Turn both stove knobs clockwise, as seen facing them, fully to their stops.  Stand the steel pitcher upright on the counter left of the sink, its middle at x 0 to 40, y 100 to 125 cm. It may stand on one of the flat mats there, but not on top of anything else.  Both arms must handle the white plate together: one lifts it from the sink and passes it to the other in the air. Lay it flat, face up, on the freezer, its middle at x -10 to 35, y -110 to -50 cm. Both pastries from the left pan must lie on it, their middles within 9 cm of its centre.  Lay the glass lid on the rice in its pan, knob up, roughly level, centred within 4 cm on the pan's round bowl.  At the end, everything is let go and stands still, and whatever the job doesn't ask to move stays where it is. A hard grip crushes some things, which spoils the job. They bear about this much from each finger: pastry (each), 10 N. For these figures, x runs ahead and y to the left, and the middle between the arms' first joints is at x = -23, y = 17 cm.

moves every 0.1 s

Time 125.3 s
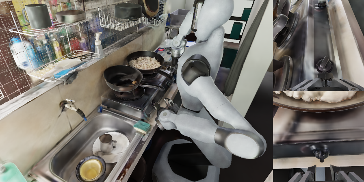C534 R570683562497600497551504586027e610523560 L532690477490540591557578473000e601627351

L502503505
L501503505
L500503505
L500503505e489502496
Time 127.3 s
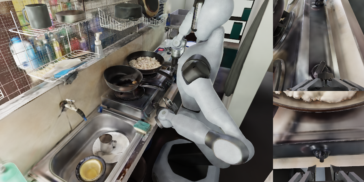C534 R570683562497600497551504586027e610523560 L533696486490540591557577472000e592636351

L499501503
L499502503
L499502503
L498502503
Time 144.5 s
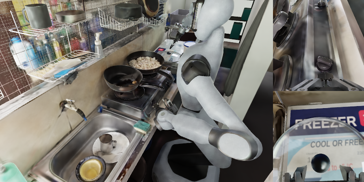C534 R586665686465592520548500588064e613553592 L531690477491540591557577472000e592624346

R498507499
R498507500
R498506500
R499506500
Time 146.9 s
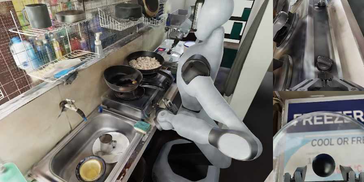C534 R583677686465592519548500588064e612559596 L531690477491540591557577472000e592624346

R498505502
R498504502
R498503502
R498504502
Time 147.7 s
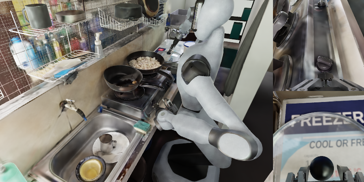C534 R582679687465591520548499588050e612561597 L531690477491540591557577472000e592624346

R500500500500500500460
R500500500500500500460
R500500500500500500460
R500500500500500500460
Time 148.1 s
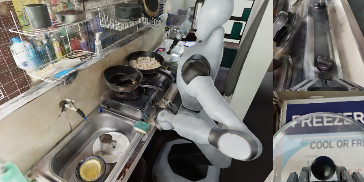C534 R581679687465591520548499588046e612561596 L531690477491540591557577472000e592624346

R500490499
R499480499
R494468498
R490462498
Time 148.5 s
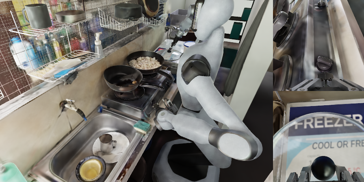C534 R581671686465592519548500588046e612556594 L531690477491540591557577472000e592624346

R490461496
R492462496
R491462495
R491462495
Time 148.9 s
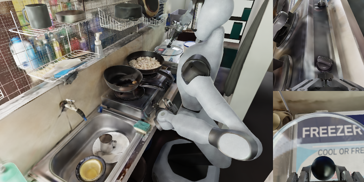C534 R579657683465592519548500588046e610548588 L531690477491540591557577472000e592624346

R490463493
R489464492
R486467488501498501490
R484469485
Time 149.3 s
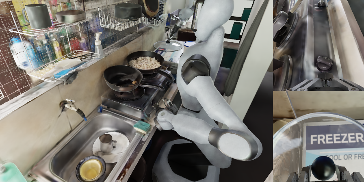C534 R574645678465592519547500588046e609540582 L531690477491540591557577472000e592624346

R481474481501497500490
R479477479501497500490
R477483476500497501490
R476486476500496501490
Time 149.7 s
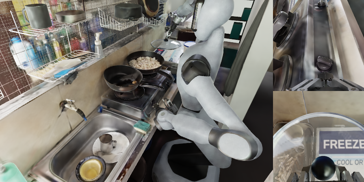C534 R567638669465592517543500590046e606533574 L531690477491540591557577472000e592624346

R475489475501496501490
R475490474501496501490
R475491473500496501490
R475491474501496501490
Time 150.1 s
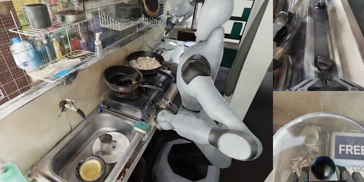C534 R558636658464592515538500593046e603528568 L531690477491540591557577472000e592624346

R475491474501496501490e501488483
R475491473500496501490e501489484
R476492473500496501490
R476492473501496501490
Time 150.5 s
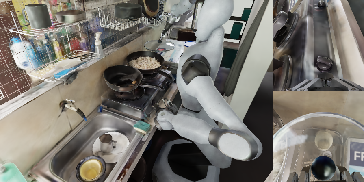C534 R549634647463592513533500594046e602524561 L531690477491540591557577472000e592624346

R478494472501496501490
R478494472501495501490
R479495471501495501490
R478495471501496501490
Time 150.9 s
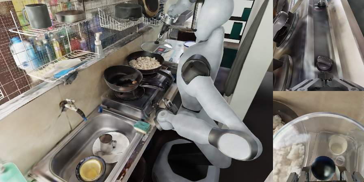C534 R541633635462592511527500596046e601521555 L531690477491540591557577472000e592624346

R479496470500496501490
R480496470500495501490e511494489
R481496471501496501490e515494491
R479495470501496502490
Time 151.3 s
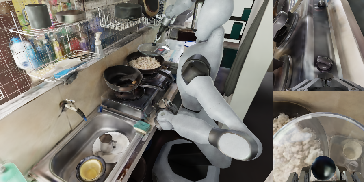C534 R533633623461592509521500598046e603519550 L531690477491540591557577472000e592624346

R479496469500495501490
R480496470500495501490
R481496471501496501490e513497495
R481496470501496501490e517498498
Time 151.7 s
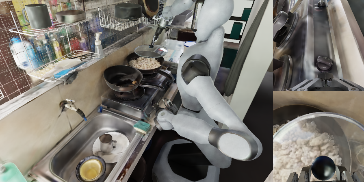C534 R526633611461592507515499599046e604517546 L531690477491540591557577472000e592624346

R479496468500495502490
R479497469500495501490
R481498471501495500490
R481500471501496501490e507500501
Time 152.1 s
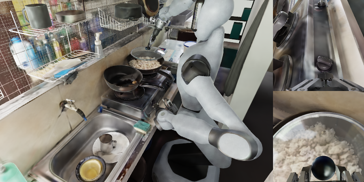C534 R519634599461592504509499600046e605516544 L531690477491540591557577472000e592624346

R488501483e513502509
R491507488499498501490
R493513493
R494516490500498501490
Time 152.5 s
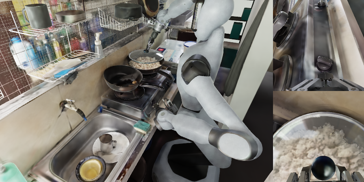C534 R516638594461592503506500600046e606517547 L531690477491540591557577472000e592624346

R496514494e504505513
R498511498e506505515
R498508500
R497506500
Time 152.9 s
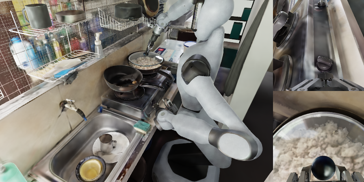C534 R515643593460592502506500600046e606519551 L531690477491540591557577472000e592624346

R498505500
R498504500
R498503500
R498503500e504503507
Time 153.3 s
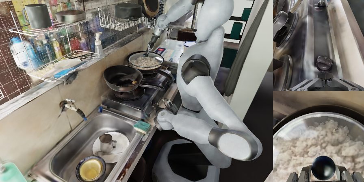C534 R515646593460592502506500600046e605519553 L531690477491540591557577472000e592624346

R498503500e504503508
R498501500
R497499500
R497498500
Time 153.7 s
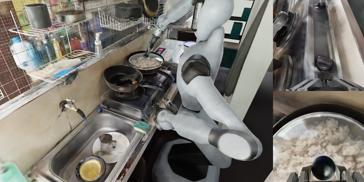C534 R515647593460592502506500600046e606520555 L531690477491540591557577472000e592624346

R497498501
R498497501
R498497501
R498497501
R499498500
hold
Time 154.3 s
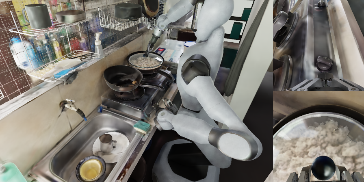C534 R515646593460592503505500600046e606520555 L531690477491540591557577472000e592624346

hold
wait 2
R500502500
R500505500
R500507500
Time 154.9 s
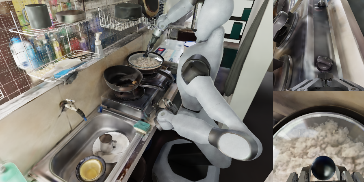C534 R515647593459591503505499600046e606520555 L531690477491540591557577472000e592624346

R501506499
R500506499
R500507499
R501507499
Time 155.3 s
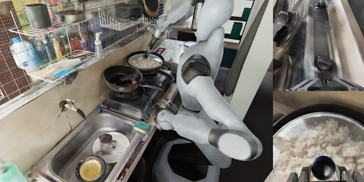C534 R514649593459591503505499600046e605521556 L531690477491540591557577472000e592624346

R501506500
R501506500
R501507500
R501507500
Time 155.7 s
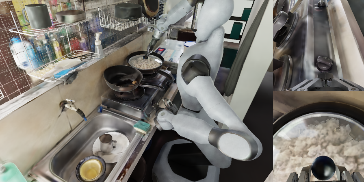C534 R514651592459591502505500600046e604521557 L531690477491540591557577472000e592624346

R501507501
R501507501
R500500500
R500500500
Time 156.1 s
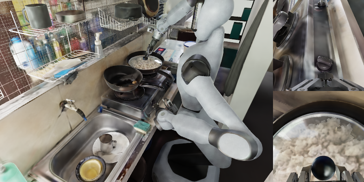C534 R514652592459591502505500600046e604522557 L531690477491540591557577472000e592624346

hold
hold
R500502501500500500520
R501502501500500500520
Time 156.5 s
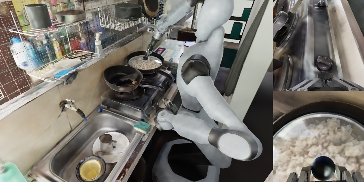C534 R514652592459591503505500600053e604521557 L531690477491540591557577472000e592624346

R503490501500500500517
R506480499500500500505
R505473500
R506474500
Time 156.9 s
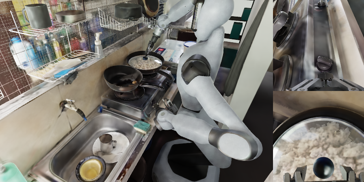C534 R515643592459591502505500600064e609519553 L531690477491540591557577472000e592624346

R505474502
R505474502
R504485501
R502496501
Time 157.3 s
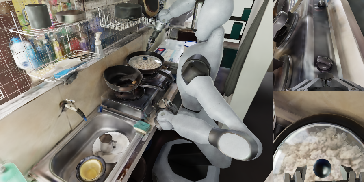C534 R516635592458591503505499600064e613517549 L531690477491540591557577472000e592624346

R503502500
R503502500
R502502500
R502502500
R502502500
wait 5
L493493490499497498514
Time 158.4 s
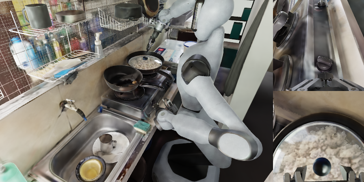C534 R517635592459591503505499600064e613517549 L531689476490540591558577473001e593623346

L486486480498494496507
L482483475498494496507
L482483474498494496500
L480486474497493495508
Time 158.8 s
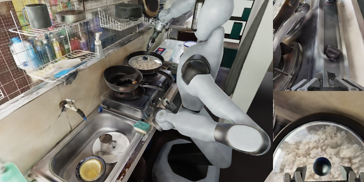C534 R517635592459591503505499600064e613517549 L524683466485543589566571477009e595613344

L479488475497492495506e501475496
L476493475496491494508e498479496
L475497476496490492505
L472502478496489491507
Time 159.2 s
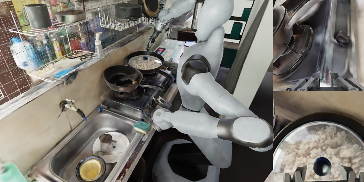C534 R517635592459591503505499600064e613517549 L515680457478549585577562484017e595606343

L471506478496489491505
L470508480496489491506
L470510481496488491500
L470511482496488491505
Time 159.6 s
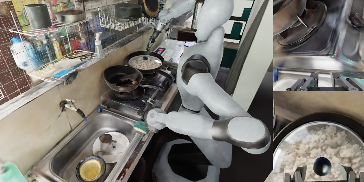C534 R517635592459591503505499600064e613517549 L504683449472557577587550495024e589606341

L471511482496488490500
L470511483497488490505
L470511483497488491500
L470512482496488491500
